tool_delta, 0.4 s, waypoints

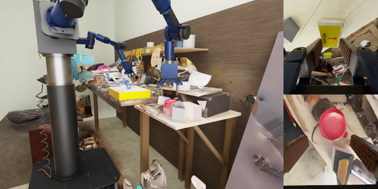R 154 170 926, 8 96 28, 99 -5 -9, 74. L -63 151 1436, 44 89 -15, 34 -1 94, 34. Camera 261, 0 18 98, 100 0 0

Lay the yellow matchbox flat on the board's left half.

R500500500500500500501 L540473463498495493497
